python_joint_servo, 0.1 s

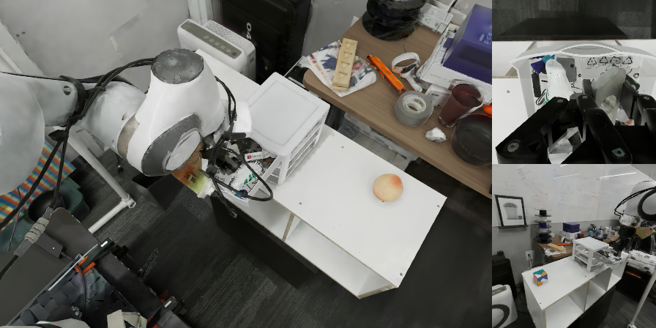R joints 21 1 -20 -141 -2 148 1, 505 9 180, 9 -1 -100, -2 100 -1, 34. Camera 295 -266 848, 34 31 -89, 66 -75 -1
arm.servo_j([0.372, 0.018, -0.352, -2.456, -0.037, 2.580, 0.017])
arm.gripper.move(0.034)

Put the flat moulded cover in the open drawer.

arm.servo_j([0.365, 0.013, -0.356, -2.458, -0.021, 2.614, -0.017])
arm.gripper.move(0.000)
